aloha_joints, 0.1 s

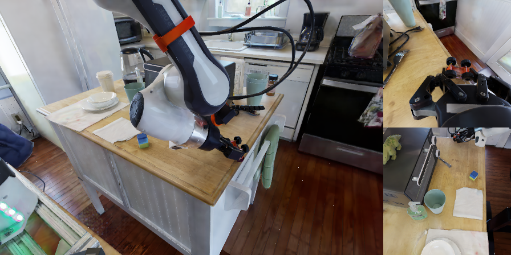R joints -38 29 -4 -126 158 153 14, 475 -408 31, 68 -40 -62, -50 -87 1, 67. Camera 12 -551 413, 71 46 -54, 52 -85 -4
[-0.662, 0.502, -0.064, -2.192, 2.765, 2.663, 0.244, 0.76]

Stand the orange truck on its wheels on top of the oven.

[-0.604, 0.320, -0.070, -2.280, 2.651, 2.676, 0.145, 0.31]
